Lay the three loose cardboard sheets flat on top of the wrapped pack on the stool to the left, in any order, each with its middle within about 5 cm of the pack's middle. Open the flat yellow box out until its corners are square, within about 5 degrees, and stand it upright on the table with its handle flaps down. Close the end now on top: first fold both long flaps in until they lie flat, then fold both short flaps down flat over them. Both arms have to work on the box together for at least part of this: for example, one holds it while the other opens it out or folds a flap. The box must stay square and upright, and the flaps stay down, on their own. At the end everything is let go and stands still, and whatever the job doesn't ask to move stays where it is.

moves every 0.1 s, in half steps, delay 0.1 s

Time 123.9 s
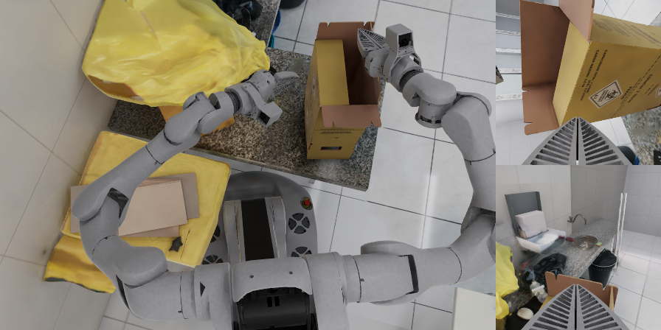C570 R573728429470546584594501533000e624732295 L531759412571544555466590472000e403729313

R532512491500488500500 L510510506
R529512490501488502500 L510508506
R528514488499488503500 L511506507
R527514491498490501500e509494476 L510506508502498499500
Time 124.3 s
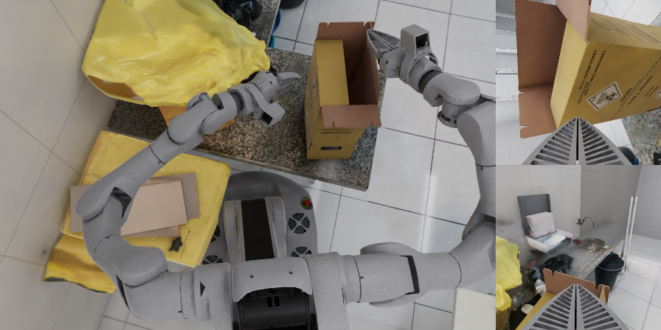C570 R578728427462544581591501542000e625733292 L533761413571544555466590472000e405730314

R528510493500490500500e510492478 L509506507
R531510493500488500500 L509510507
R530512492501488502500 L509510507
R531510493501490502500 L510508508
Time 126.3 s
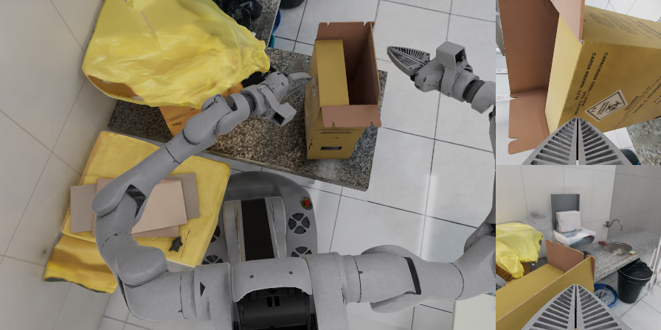C570 R593741423442540571577500564000e626736284 L541766416572542555467591473000e412735317

R498514501 L503502501
R498512501 L504504502
R498512501 L504504502
R498514501 L502502503
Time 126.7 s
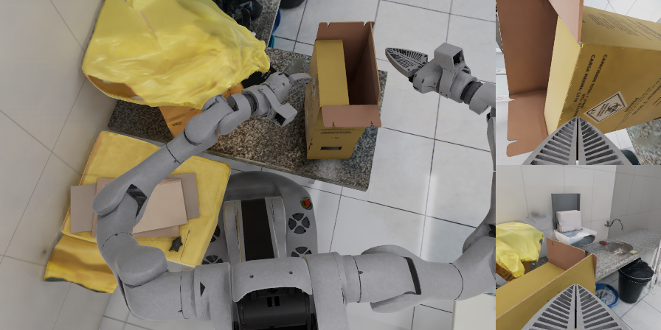C570 R593742423441540571577500564000e625737284 L542767416572543555467590473000e412735317

R498514501 L501502502
R499512503 L501502502
R499512503 L504502502
R501512502 L504502502
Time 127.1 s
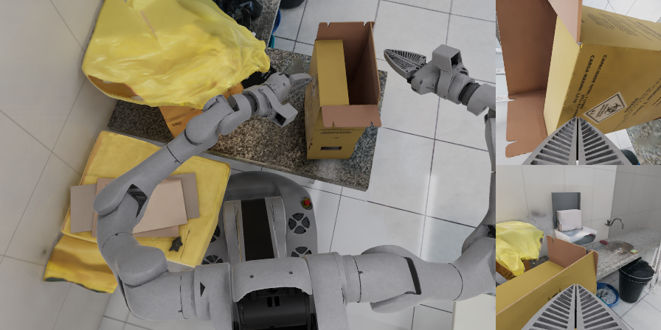C570 R592744423441540570577500564000e625737284 L542767416572543555467590473000e412735317

R501510502 L501502502502500499500
R501512502500500500500 L501502502
R501514502 L501504502
R501512502 L503504501
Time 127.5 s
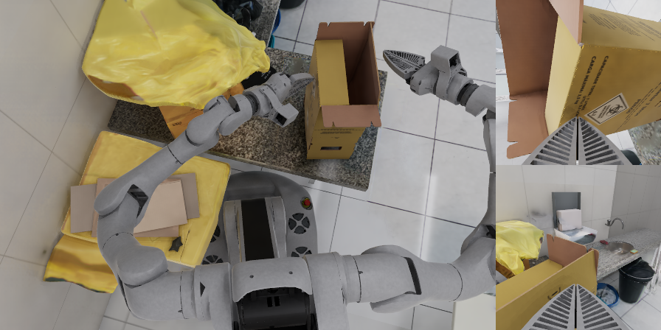C570 R592745424441540570577500564000e625738284 L542767416572542556468591473000e413735317

R500510500
R500508500
R500506500
R501504502
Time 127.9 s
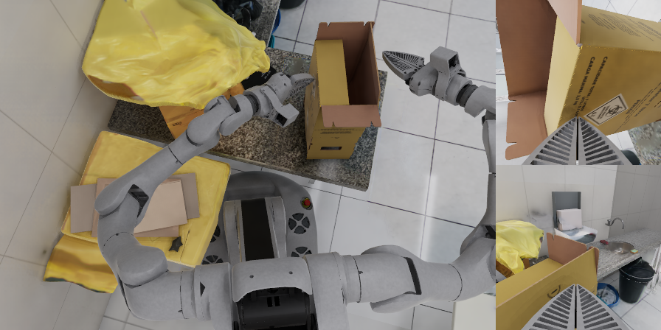C570 R592746424441540570577500564000e624738284 L543767416572542556468591474000e413735317

R501504502
R501504502
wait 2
R489500502 L500500500
R477500504 L503500501
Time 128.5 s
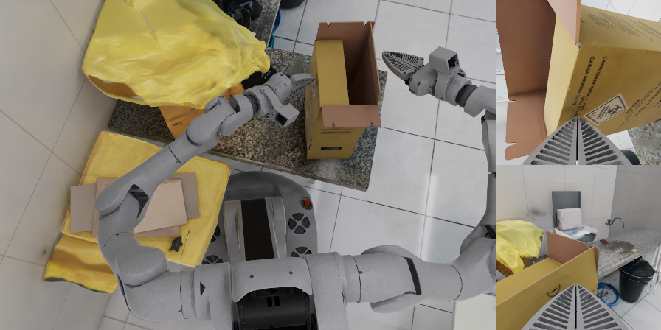C570 R592746424442540571577500564000e624739284 L543767416572542556468591474000e413735317

R469502502498498501500 L504500500
R467498499
R467496499
R466500497
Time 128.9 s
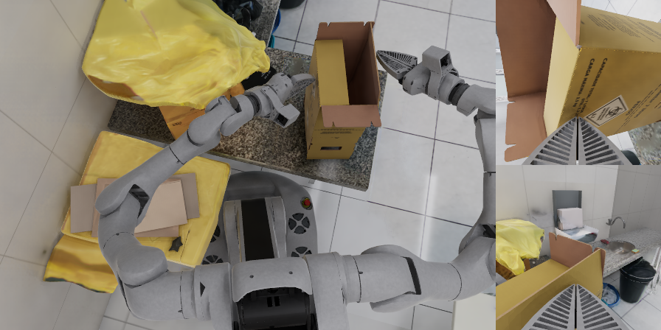C570 R586747425442540570577499564000e624739284 L544768416572542556468591474000e413735317

R466504497
R466508497
R467510496
R478506494
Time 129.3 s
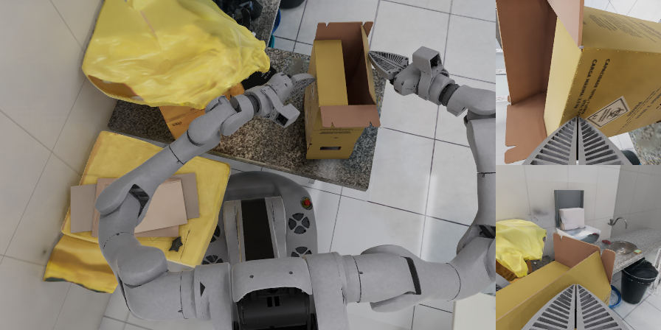C570 R581748425442540571577499564000e623741284 L543767416572542556468591474000e413735317

R481508495
R479512496
R479512496
R481512495
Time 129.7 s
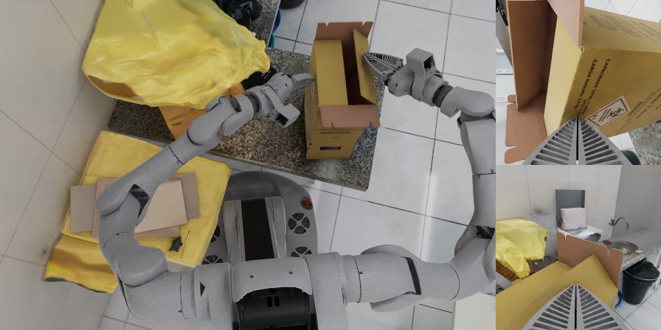C570 R578749425442540571577499564000e622742284 L543767416572542556468591474000e413735317

R483512494
R484514496
R486512496
R486510496
